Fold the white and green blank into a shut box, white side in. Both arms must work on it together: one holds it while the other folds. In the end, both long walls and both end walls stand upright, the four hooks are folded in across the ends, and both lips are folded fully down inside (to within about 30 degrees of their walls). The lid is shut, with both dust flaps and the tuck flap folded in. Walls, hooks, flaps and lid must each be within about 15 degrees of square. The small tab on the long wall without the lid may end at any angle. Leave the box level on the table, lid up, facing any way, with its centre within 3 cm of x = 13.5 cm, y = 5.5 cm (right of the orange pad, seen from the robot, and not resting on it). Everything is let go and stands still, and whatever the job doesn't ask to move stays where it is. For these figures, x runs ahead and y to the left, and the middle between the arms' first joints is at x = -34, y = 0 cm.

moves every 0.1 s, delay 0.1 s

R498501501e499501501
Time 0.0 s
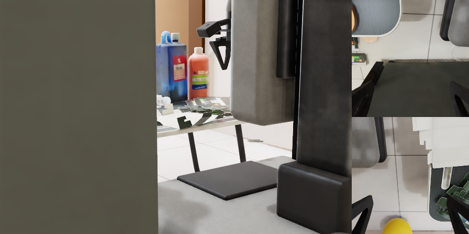C511 R537531550501600500443501582089e612443539 L458529496494600500561503420089e449441422

R493504505499501502500e496502503
R486508508497503505500e493504505
R477510511496505508500e489506507
R467509515495507511500e485507509
R460507517495509514500e483508510
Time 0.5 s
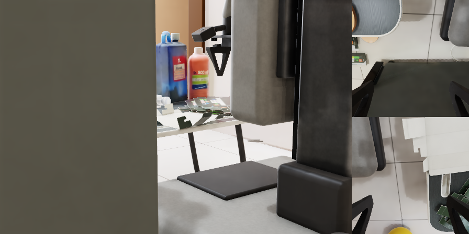C511 R533535552495600494448503586089e609445541 L458529496494600500561503420090e449441422

R456504520495511515500e482508510
R454500522495513516500e481508509
R453495524496514516500e481507509
R456492525497515516500e482506507
R460490523498514514500e484505506
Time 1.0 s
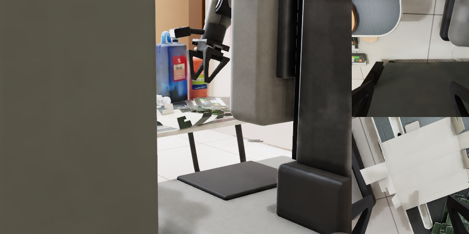C511 R513538561469594488469502595089e600449545 L458529496494600500561503420090e449441422

R469491520499511511500e487503504
R479491513500506507500e492501503
R489494507500502504500e496500501
R494495504
R496496504
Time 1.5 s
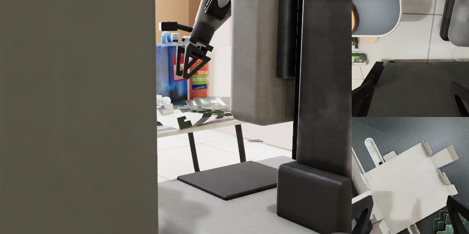C511 R504536567457590490481502598089e596451547 L458529496494600500561503420090e449441422

R496496503
R497496503
R496496502
R497497502
R498498501
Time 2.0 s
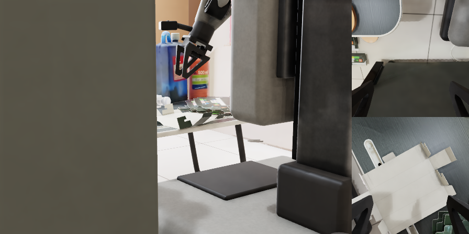C511 R503535568457590491481501598089e596450547 L458529496494600500561503420090e449441422

R499499501
hold
hold
R496508508503493499460
R493517516505486499460
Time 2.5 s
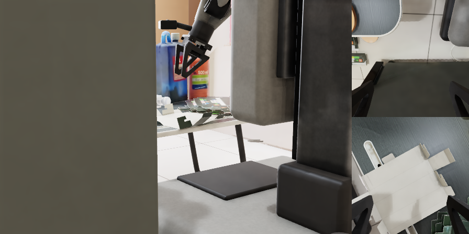C511 R502535568456589490480501598082e595451547 L458529496494600500561503420089e449441422

R492522518506483499465
R492524515505483498485
R496517505502489498500
R497516503502491499500
R496516506503489499500
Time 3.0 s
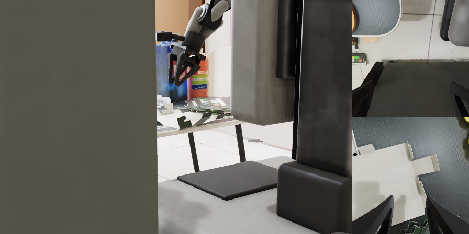C511 R498542578459590489458492590039e588455548 L458529496494600500561503420089e449441422

R497518509503489498500
R499512503501493498500
R496507502501494500500
R498508504502494500500
R500510505502495499500
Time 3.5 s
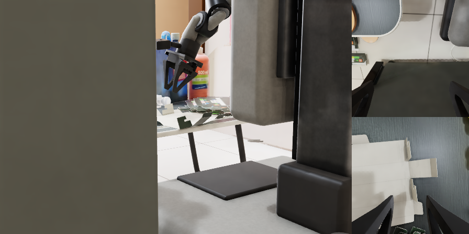C511 R496547581461591487446488583039e584458549 L458529496494600500561503420089e449441422

R500509502501496498500
R499507501501496499500
R498506501501496499500
R500508502501496499500
R500508502501496499500
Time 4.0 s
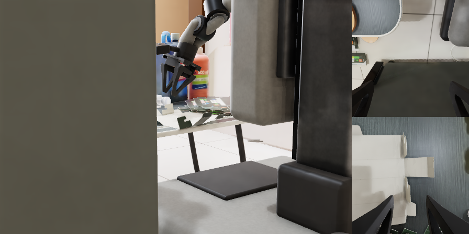C511 R495550583462592487440487579039e581460549 L458529496494600500561503420089e449441422

R501506501500497499500
R501504499
R501503498
R502503498
R502503499
R502503499
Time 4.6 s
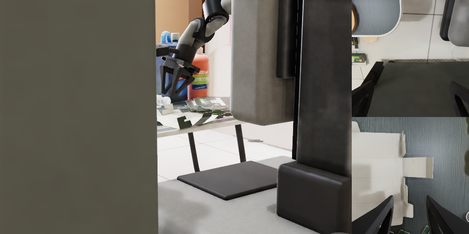C511 R495551584463592486438486577039e580461549 L458529496494600500561503420089e449441422

R502502499
hold
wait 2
R501509500497500498500
R503516501495500496500
R502517501495500496500
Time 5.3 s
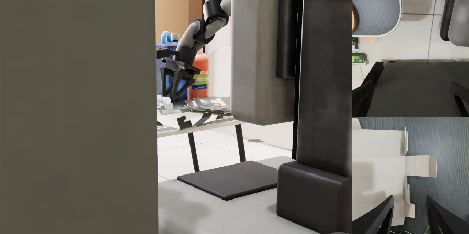C511 R496553584465592484437490577039e579462549 L458529496494600500561503420089e449441422

R500513499496499497500
R499509500497499498500
R499506500
R499505499
R499505499
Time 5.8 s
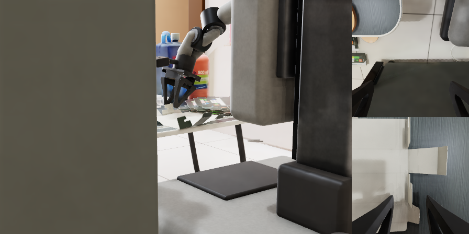C511 R497559585470593479437497577039e575466548 L458529496494600500561503420089e449441422

R499506500
R499506501
R499506500
R498504500
R499502501
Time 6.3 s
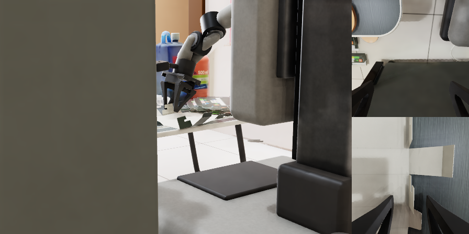C511 R497562584470593479436497577039e573468548 L458529496494600500561503420089e449441422

hold
R499499502500500500460
R499499501500500500460
R499499501500500500475
hold
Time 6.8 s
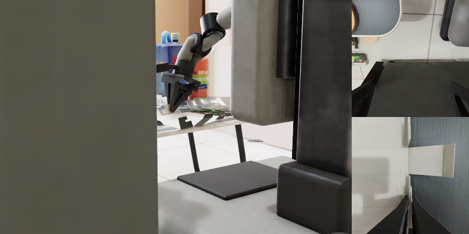C511 R497562585470593479436497577003e573469548 L458529496494600500561503420089e449441422

hold
hold
hold
hold
hold
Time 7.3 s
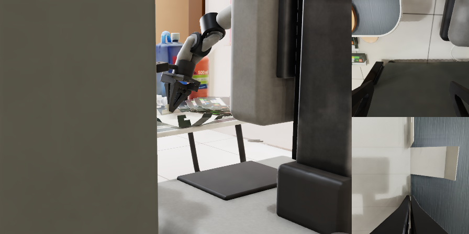C511 R496562584470593478436497577001e573468548 L458529496494600500561503420089e449441422

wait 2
R500497500
R500494500
R497496499500508500499
R494497500500515500499
R493500497500517500499
R494501496500517500499
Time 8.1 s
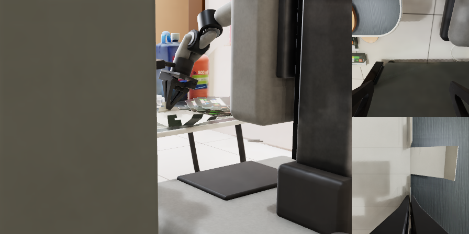C511 R494560584467593482446497584002e574468548 L458529496494600500561503420089e449441422

R494501496500518500499
R495502495500518500499
R495503493500518499499
R495503492499517499499
R496504496500510500499
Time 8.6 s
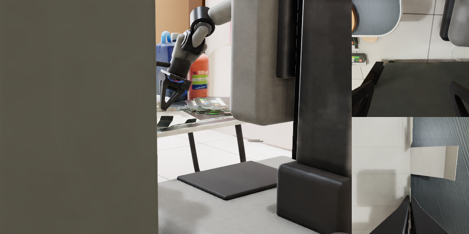C511 R491560583464593494474497597002e574469548 L458529496494600500561503420089e449441422

R497506497500503500499
R501507498
R502504499
R502501500500501500519
R501501500500501500519
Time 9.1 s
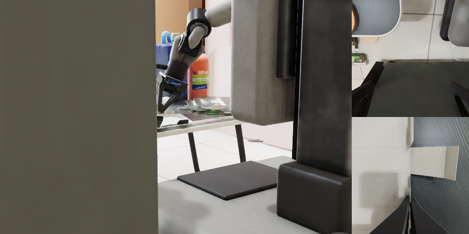C511 R489562581463593495479497598003e573471547 L458529496494600500561503420089e449441422

R501501501500501500514
R502501501
R502501501
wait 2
R501483500
R500466500
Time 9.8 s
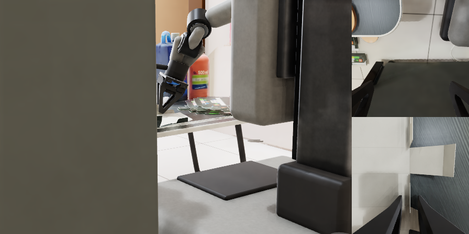C511 R490561581463593495480497598019e574471547 L458529496494600500561503420089e449441422

R499472502
R499487504
R502501499
R503504496
R503503497
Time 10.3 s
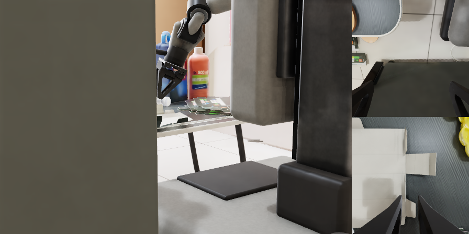C511 R489552582462592496480496598019e576466549 L458529496494600500561503420089e449441422

R502503497
R501501498
R501501499
hold
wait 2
R493501486498500504517 L500500500500500500460
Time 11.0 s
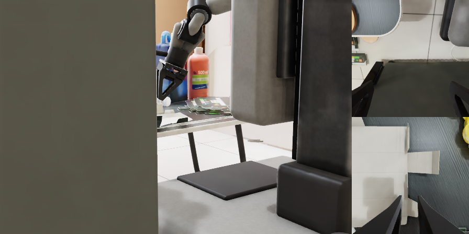C511 R489553582463593496480496598019e576467548 L458529496494600500561503420089e449441422

R486502474496500509517 L500500500500500500460
R484502471496499510509 L500500500500500500462
R486501477496499509500 L500500500500500500482
R492498491499500505500 Le502491504
R493503499 Le503490505
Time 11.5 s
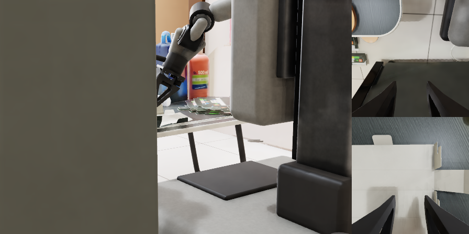C511 R485555570454588489479501598035e579470548 L458530496495600499561503421035e450441422

R494508502 L499497503
R493511501 L500497504
R493508501
R493504502
R493502502
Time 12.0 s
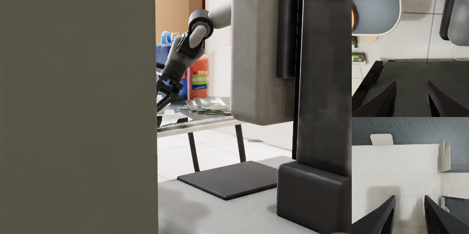C511 R484560569453588488480502598035e577473547 L458529496494600500561503421035e450439423

R494502503 Le503491505
R495503503 Le503490505
R495503502 L498498502
R495502502 L499498503
R494500502
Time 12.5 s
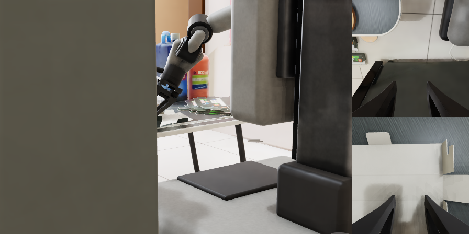C511 R484563569453588488480502598035e576475546 L458529496494600499561503421035e451436424

R495498503
R495497503
R496497503
R496497503
R496497503
